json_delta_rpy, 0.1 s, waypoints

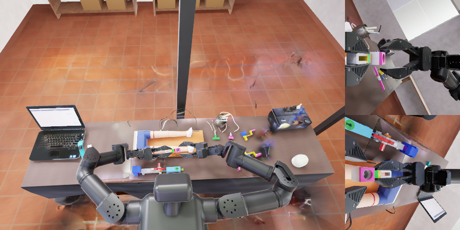R 364 -75 211, 21 81 -54, 88 8 46, 46. L 373 -5 184, 11 -99 -4, -88 -8 -47, 18. Camera -82 -1 1339, 53 -2 -84, -4 -100 0

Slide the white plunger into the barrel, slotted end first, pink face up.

{"right": {"position": {"x": 2.5, "y": 9.0, "z": -3.4}, "rotation": {"roll": -0.4, "pitch": 0.2, "yaw": -0.1}, "grip": 0.38}, "left": {"position": {"x": -0.7, "y": 0.1, "z": -0.8}, "rotation": {"roll": 0.1, "pitch": 0.1, "yaw": 0.1}, "grip": 0.04}}
